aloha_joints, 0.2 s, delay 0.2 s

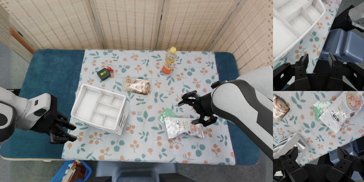R joints 17 -27 -30 -153 17 121 -14, 359 -242 250, -3 47 -88, -77 -57 -28, 85. L joints 2 -29 12 -153 -21 105 41, 300 228 265, -20 -49 -85, -86 -32 39, 44. Camera 203 -28 869, 40 -1 -92, -5 -100 -1
[0.041, -0.499, 0.215, -2.679, -0.361, 1.835, 0.713, 0.52, 0.294, -0.479, -0.527, -2.677, 0.289, 2.116, -0.252, 1.00]

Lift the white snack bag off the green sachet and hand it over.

[0.067, -0.372, 0.320, -2.711, -0.530, 1.780, 0.695, 0.53, 0.481, -0.158, -0.745, -2.495, 0.521, 1.972, -0.818, 1.00]
